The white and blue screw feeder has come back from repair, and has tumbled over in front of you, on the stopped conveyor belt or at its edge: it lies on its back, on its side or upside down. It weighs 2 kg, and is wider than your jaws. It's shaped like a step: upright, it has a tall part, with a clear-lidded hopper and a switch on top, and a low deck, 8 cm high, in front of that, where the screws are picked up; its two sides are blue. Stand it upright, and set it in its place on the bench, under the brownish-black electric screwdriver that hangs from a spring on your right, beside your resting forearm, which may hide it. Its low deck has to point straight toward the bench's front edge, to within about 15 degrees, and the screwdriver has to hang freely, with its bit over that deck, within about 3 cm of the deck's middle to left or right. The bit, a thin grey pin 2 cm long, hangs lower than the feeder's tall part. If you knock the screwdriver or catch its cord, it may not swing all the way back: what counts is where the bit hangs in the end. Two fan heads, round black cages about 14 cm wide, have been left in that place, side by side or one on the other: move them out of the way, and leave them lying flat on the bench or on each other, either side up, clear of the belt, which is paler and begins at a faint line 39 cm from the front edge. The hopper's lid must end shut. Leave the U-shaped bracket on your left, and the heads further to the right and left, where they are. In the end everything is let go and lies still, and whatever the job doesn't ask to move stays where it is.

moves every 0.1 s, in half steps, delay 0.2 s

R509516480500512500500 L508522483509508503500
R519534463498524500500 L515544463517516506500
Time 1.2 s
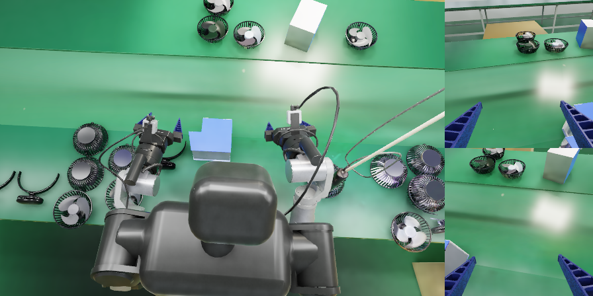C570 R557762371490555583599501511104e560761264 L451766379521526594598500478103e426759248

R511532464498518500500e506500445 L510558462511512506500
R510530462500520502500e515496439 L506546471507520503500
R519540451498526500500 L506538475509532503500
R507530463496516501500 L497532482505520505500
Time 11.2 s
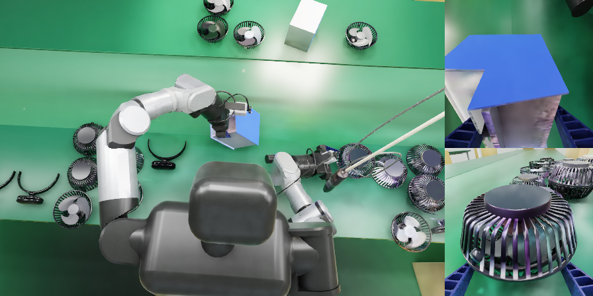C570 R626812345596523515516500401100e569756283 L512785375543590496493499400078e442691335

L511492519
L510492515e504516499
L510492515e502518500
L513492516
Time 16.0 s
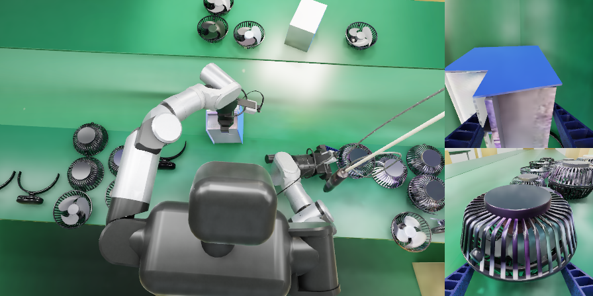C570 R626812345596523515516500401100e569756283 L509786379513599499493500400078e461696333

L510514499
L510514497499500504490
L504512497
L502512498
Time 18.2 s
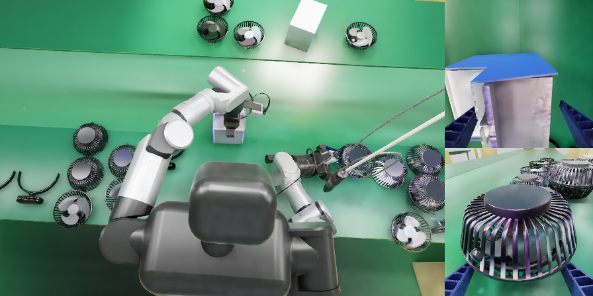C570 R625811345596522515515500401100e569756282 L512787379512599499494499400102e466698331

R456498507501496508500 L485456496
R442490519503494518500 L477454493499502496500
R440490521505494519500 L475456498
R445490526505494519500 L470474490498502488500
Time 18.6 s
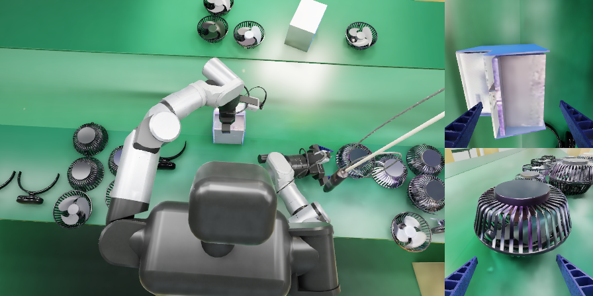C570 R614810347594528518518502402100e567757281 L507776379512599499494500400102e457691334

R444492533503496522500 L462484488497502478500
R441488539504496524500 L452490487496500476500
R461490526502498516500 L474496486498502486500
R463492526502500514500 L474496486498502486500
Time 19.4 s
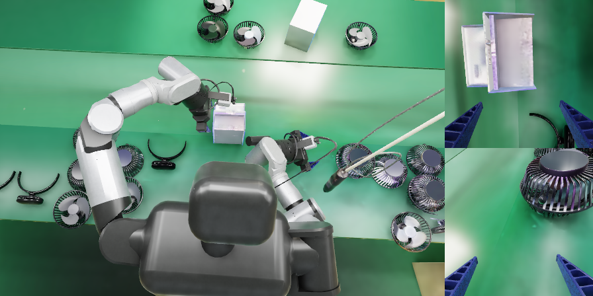C570 R593806361582552524521511403100e562755286 L490771377537593497493500400102e425685332

R452492533499504518500 L464496487499502480500
R444484545501504520500 L446502490497498478500
R465492525498504514500 L472500488498500484500
R465490525498504512500e494474539 L473502492498500486500
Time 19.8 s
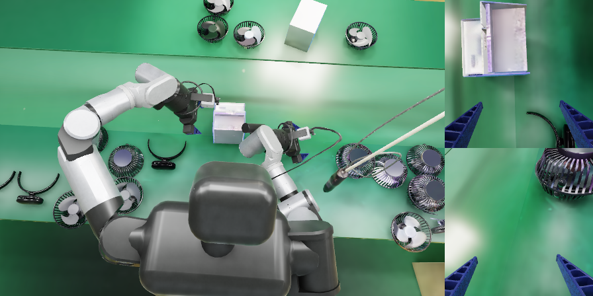C570 R584804368576561523518514403100e558752294 L482771374548588496493500400102e413687328

R454488531494504517500e487464550 L470500488499502480500
R448476544497504519500 L454506491499498478500
R463486526498504512500 L473502494498498486500
R465484521496504513500 L473504494498498486500
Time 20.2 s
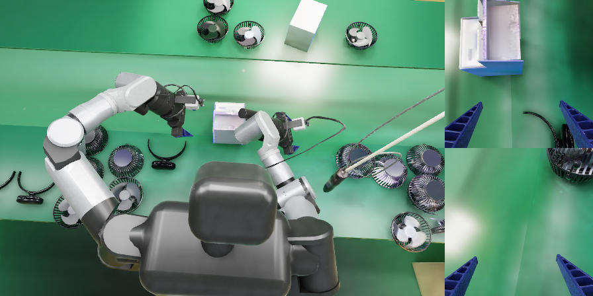C570 R575801376568570519513514402100e554746302 L475771373559581495492500400102e404691323

R451482526495506519500 L468502491499500480500
R443472537497506521500e483444551 L452512491497498480500
R464484519496504515500e497458537 L473506494498500486500
R472474518496502513500 L469506495498498486500
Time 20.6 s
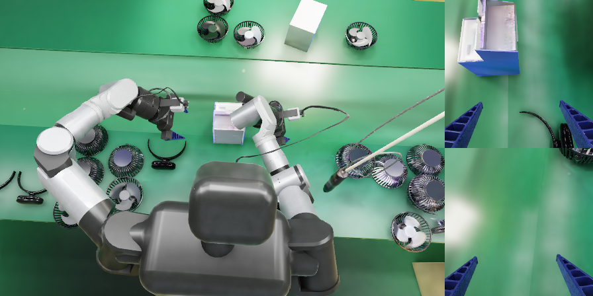C570 R564797381559579515508513401100e549738310 L468772371569572494492500400102e398695319

R452472517493504519500 L465502493499500480500
R441462525493504523500 L452510493499498480500
R464478514496502515500 L471506496500498486500
R465476509496502515500 L488504500
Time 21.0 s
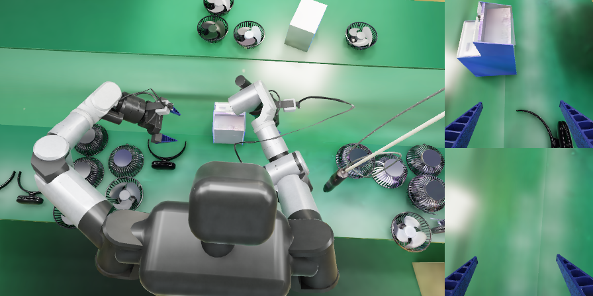C570 R556791386549587511505510401100e547728317 L461774369577563494491501400102e394700316

R449470508493502523500e500452524
R443456513496500525500e500442526 L504496499
R455456507495500521500 L502496498
R446458502494500525500 L502496500
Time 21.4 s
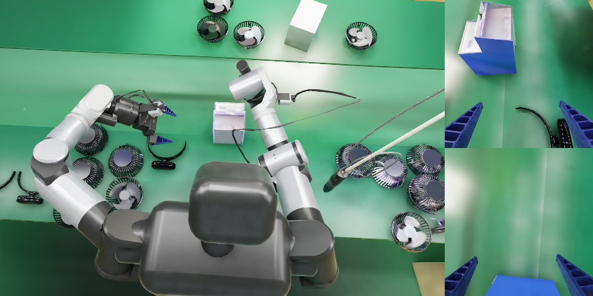C570 R547784388536593508502508400100e545719322 L459774369578562494493500400102e393702314

R447460500493500523500
R446462494493500523500
R439464487494500527500
R444468488496498525500e513488504
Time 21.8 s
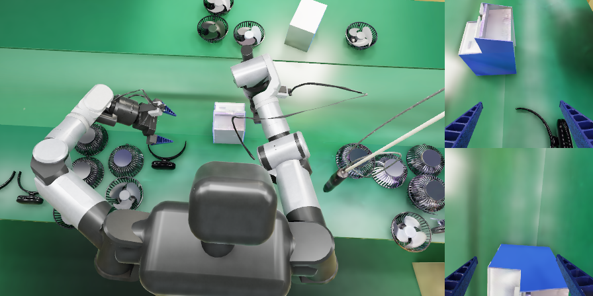C570 R535776389519598504501504400100e545711325 L459774369579562494493500400102e393702314

R441478485497500523500e516504502
R444488478499502518500
R442494474497502521500
R459496482498500514500
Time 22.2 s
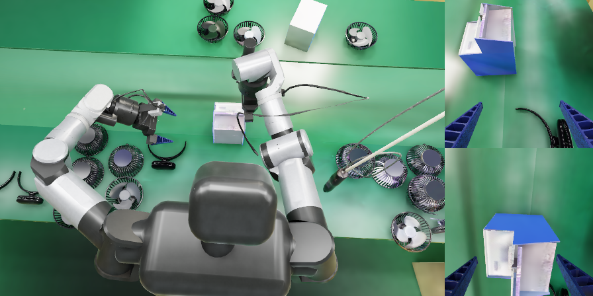C570 R523770385501600502500502400100e546711325 L460774369579561494492500400102e393702314

R471508482499502508500
R470518478501502506500e519530491
R475520480501502506500e525526492
R488518486
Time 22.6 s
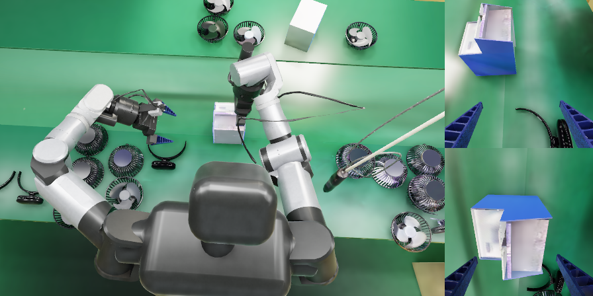C570 R514771381492600502498501400100e547716323 L460774369579561494492500400102e393702314

R486514486500502502500
R484510488
R490510489500500502500e520504499
R491508491e526500500
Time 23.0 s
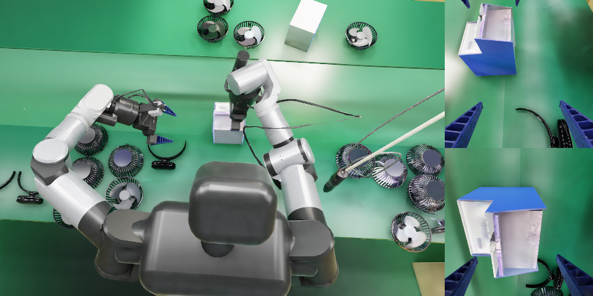C570 R512774379491600503497503400100e550720322 L460774369579561494492500400102e393702314

R499510494
R491508493502500500500
R491508491500502502500
R493506493e520496501
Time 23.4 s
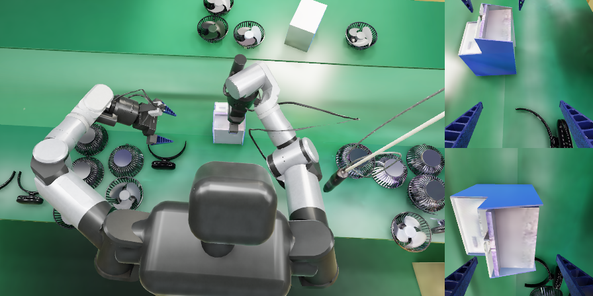C570 R510775378491599504496504400100e552720322 L460774369579561494492500400102e393702314

R497504496e519492503
R504502501
hold
hold
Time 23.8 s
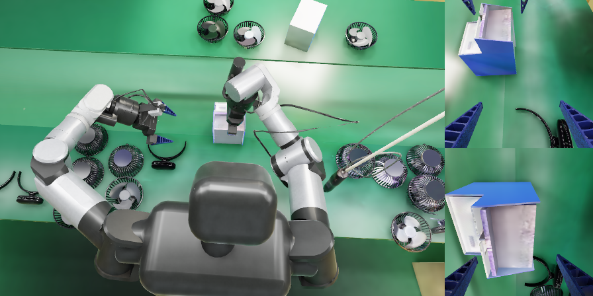C570 R509775377490599503495503400100e554720322 L460774369579561494492500400102e393702314

R501508506
R502516512
R503534510
R503544506e510500500
R504536499e514496502
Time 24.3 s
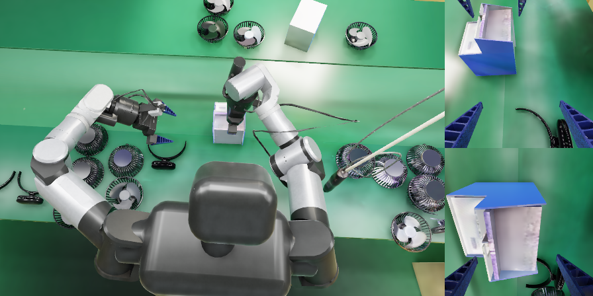C570 R509779379490599504496504400100e554719322 L460774369579561494492500400102e393702314

R510526500
R502524500
R502526498
R502524498
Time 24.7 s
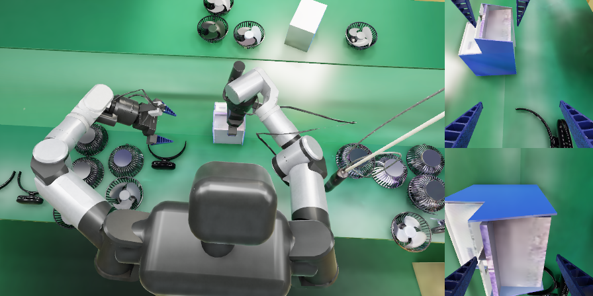C570 R510785380490599504496504400100e555719322 L460774369579561494492500400102e393702314

R502518498
R502516498e510496502
R502514498e512494502
R506512501
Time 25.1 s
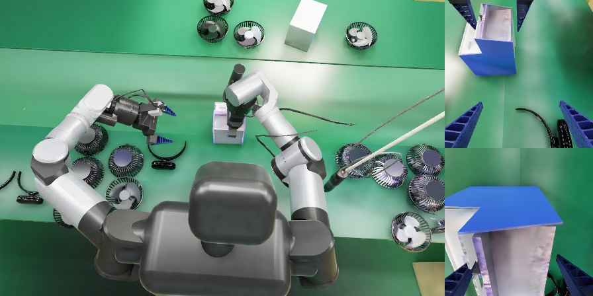C570 R509789379489599503496503400100e554720322 L460774369579561494492500400102e393702314

R500510498
R500510498
R500510498
R502508498500500500460
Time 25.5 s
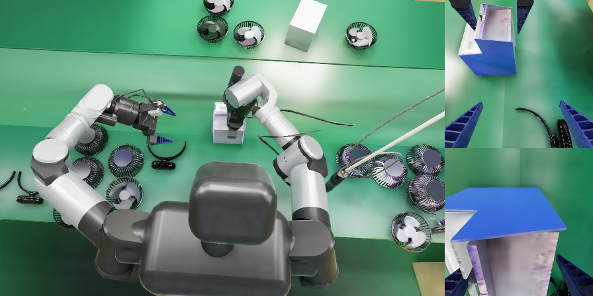C570 R510790380490599504496504400100e555720322 L460774369579561494492500400102e393702314

R502504498500500500460
R502502498500500500460
R501502496498500500460
R501502496498500500460
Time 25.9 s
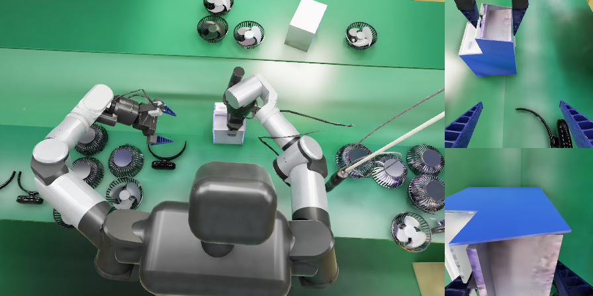C570 R510791380490599504496504400080e555720322 L460774369579561494492500400102e393702314

R502502498500500500460
hold
hold
hold
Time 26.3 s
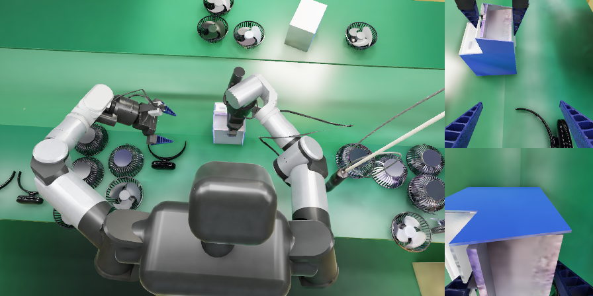C570 R510791380489599504496504400080e556720322 L460774369579561494492500400102e393702314

hold
R509476517514498498490
R516450538528496498490
R516450568536496501490
R503458585539496504490
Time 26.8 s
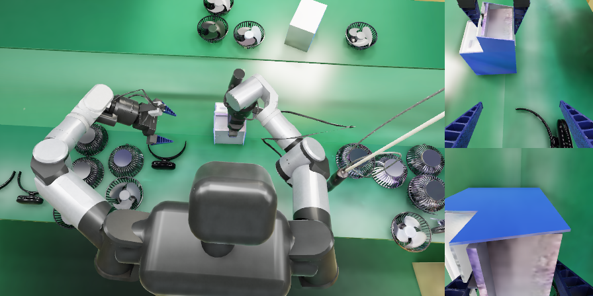C570 R513789381492599511497510401079e559721321 L460774369579561494492500400102e393702314

R496470565529496504490
R498476565531500501460
R496480580537502503460
R492474566529500504460
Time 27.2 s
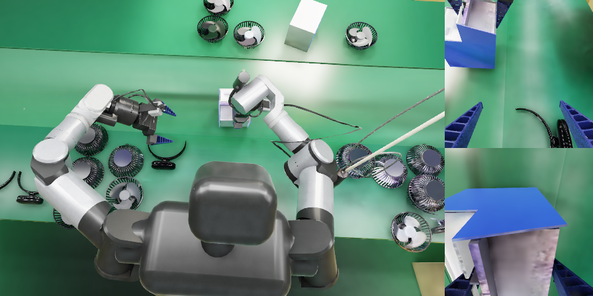C570 R516787393493595530497530405078e563723320 L460774369579561494492500400102e393702314

R488476554531504503490
R486480557539510502490
R481480547542512500490
R474480532542512500490
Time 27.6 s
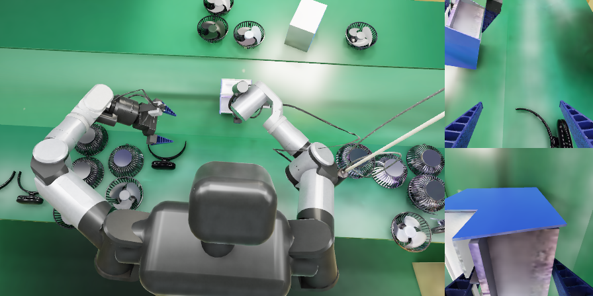C570 R517788403496587549492549413078e565727317 L460774369579561494492500400102e393702314

R473484510540510498490
R475484498540510498490
R483492484540510496490e493558453
R490496475540510494490e488558447
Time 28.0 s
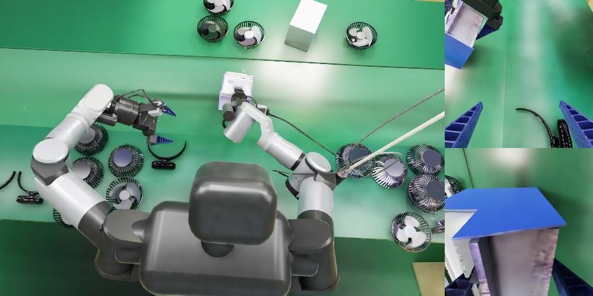C570 R516791404507572569485569430078e565736310 L460774369579561494492500400102e393702314

R500502462537510492490
R507506454537510490490
R504498471525506494490
R507498469519502495490
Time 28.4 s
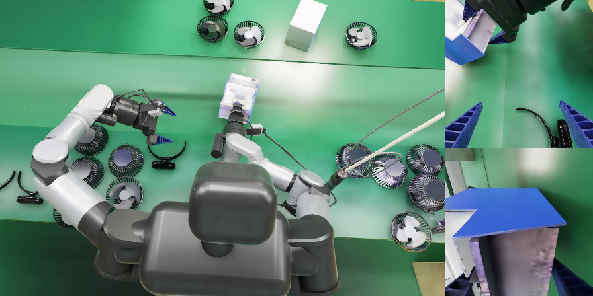C570 R518795395519552584484586451078e564747300 L460774369579561494492500400102e393702314

R520500457525504494490
R522502456525504494490
R524500456521502493490
R529500453521502493490
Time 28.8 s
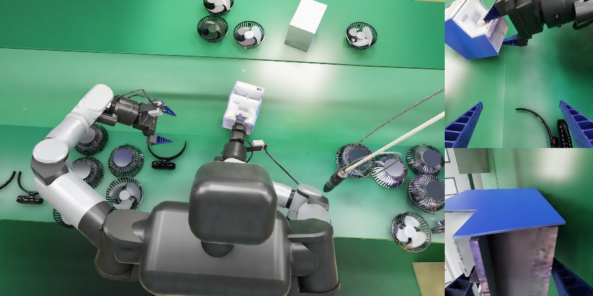C570 R522799386524539589486592463078e565753290 L460774369579561494492500400102e393702314

R532498457519502493490
R532496459517500493490
R536496454518498495490
R536494456516498496490
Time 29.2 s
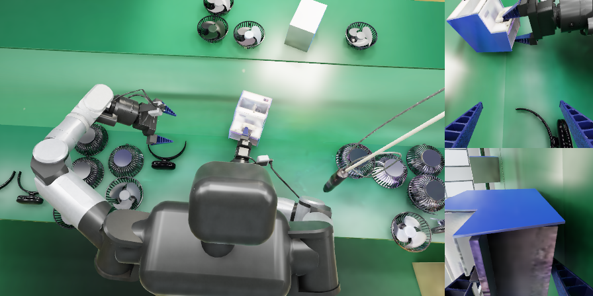C570 R529802375526528593491596474078e569756282 L460774369579561494492500400102e393702314

R534492456514498496490
R536492454514496498490
R536492458512496498490
R538488458510496499490
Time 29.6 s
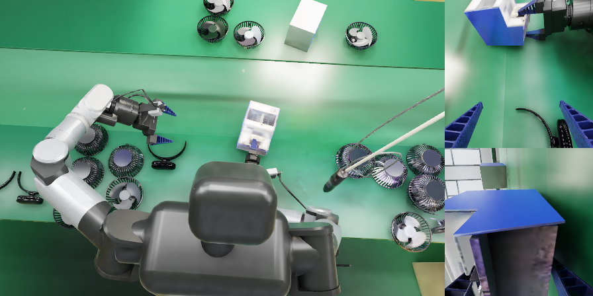C570 R537804364525520595494598481078e576756275 L460774369579561494492500400102e393702314

R538486454508494499490
R536486458506494499490
R536484458504494501490
R540482454502492502490
